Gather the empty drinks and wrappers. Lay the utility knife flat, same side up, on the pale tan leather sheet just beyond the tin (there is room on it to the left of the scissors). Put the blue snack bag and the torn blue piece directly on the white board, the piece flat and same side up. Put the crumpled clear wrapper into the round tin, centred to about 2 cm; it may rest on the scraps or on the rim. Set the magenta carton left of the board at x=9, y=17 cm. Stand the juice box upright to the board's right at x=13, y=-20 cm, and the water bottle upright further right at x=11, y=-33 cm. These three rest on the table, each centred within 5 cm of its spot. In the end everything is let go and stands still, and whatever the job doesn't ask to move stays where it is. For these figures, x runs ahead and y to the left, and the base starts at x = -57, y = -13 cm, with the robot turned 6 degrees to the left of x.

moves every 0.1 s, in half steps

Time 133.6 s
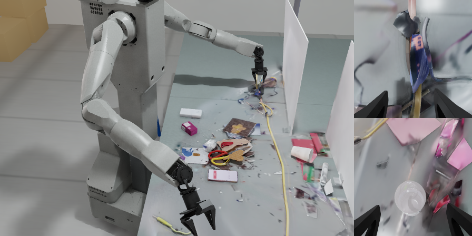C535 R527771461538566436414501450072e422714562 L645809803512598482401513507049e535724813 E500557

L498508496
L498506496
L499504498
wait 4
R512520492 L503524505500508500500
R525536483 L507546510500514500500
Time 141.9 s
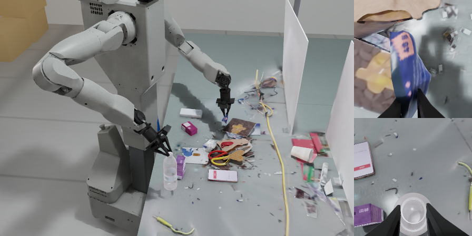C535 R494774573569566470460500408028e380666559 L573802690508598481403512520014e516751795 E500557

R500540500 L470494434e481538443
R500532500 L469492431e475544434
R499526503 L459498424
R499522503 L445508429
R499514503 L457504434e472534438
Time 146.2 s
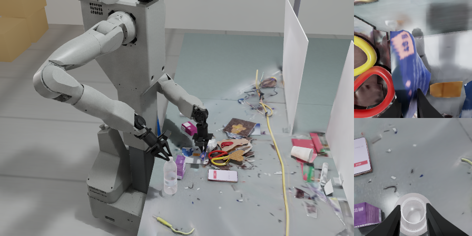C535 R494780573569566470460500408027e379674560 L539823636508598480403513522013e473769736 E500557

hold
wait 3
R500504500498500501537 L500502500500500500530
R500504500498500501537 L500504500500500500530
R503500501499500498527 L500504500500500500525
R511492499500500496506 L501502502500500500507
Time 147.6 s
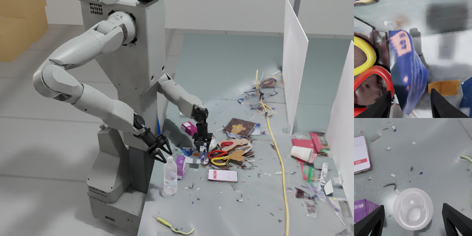C535 R492779575569566470460501409063e380671560 L538821636507598480403512523042e473769736 E500557

R463442507 L502428504
R468458498 L510452506e496502495
R465460497 L512448512e492502493
R472468498 L502470508
R466462490 L486458518
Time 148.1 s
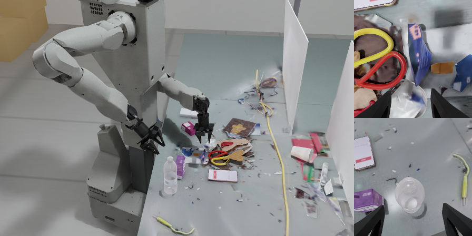C535 R484768576568567471460501408063e383650559 L539808638508598480403513523042e473770737 E500557

R479472484 L495478518
R471464472 L502468537e480506514
R481476483 L502476537e474504506
R489486487 L496476529
R502496495 L489486510
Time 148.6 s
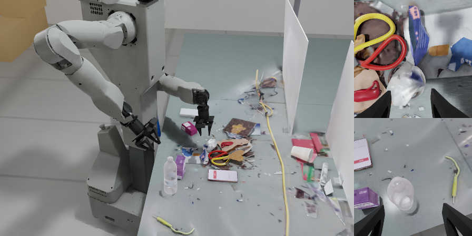C535 R480762572568567470460499408063e386637560 L540801645509598480403513522042e470770739 E500557

L494490510
L499492512e485502496
L498494514e486502498
L497496512
L494492505
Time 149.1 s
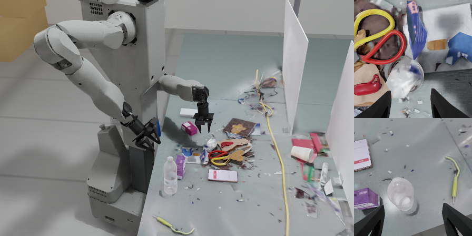C535 R480762572568567470460499408063e386637560 L540798647509598480403513522042e469770740 E500557

L498496505
hold
L496504502
L496504502
L496504502
L499504503
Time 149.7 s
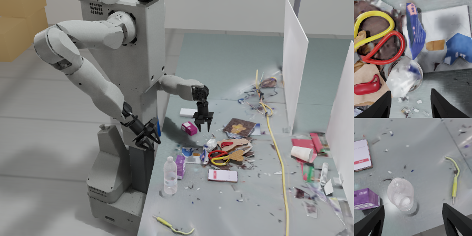C535 R480762572568567470460499408063e386637560 L539797647509597479403513522042e469770740 E500557

L499504503
hold
hold
hold
hold
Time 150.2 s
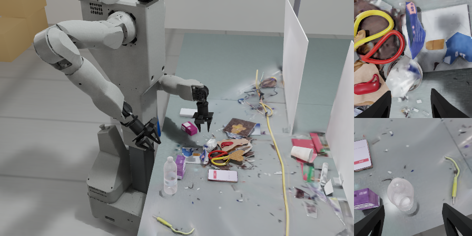C535 R480762572568567470460499408063e386637560 L539797647509598480403513522042e468770740 E500557

hold
hold
hold
hold
hold
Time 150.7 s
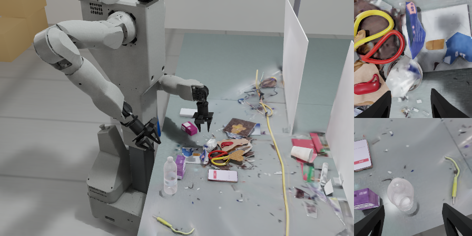C535 R480762572568567470460499408063e386637560 L539797647509598480403513522042e468770740 E500557

done
